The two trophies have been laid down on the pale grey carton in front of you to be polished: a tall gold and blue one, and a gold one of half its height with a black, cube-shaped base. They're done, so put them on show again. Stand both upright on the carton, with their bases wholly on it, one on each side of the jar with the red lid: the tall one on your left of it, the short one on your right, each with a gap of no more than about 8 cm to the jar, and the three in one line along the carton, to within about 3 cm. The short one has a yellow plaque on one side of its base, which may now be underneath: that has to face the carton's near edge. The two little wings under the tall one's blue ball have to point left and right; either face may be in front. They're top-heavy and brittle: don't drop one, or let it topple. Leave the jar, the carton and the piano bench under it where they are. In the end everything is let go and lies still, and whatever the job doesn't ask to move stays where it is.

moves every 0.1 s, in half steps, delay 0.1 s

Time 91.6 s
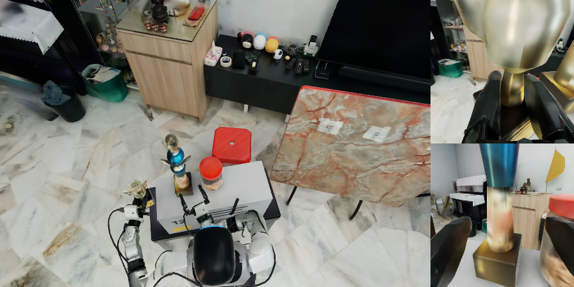C558 R471755352453480586588500548076e537753318 L420755348510502599599500490025e432757259

R592534461501476504500 L609508456494530497490
R600528473498482504500 L624504457494534497490
R608520485496490501494e596480460 L633502470499536496490
R612518486493496501494e591474454 L638500482500536494490
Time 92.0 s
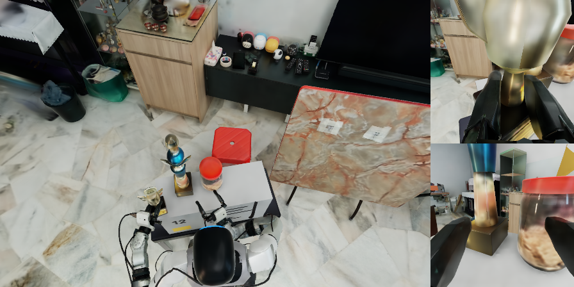C558 R489762348444481581583499556075e554752314 L437757341527506596596498473025e435756252

R614512485492502500493 L640502496502534493490
R611504485492504500500 L641502503500532492490
R616508478487506495494 L641504512502530490490
R616508472486506494500 L643506510500530492490
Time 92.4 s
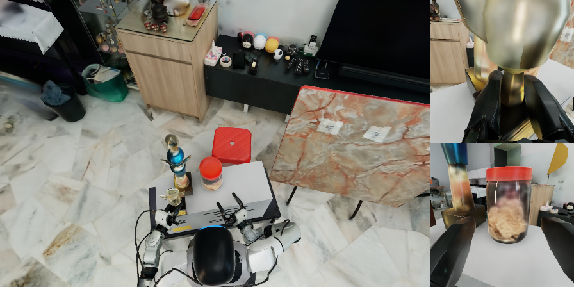C558 R510765347447487584584499554066e568745306 L460756341545502589589495455025e437758253

R606506470486508494494 L644510509502530493490
R593504471486508497500 L645512507500530494490
R573502473487506495494 L644516509499526496490
R563502477489506494500 L643524510499524499490
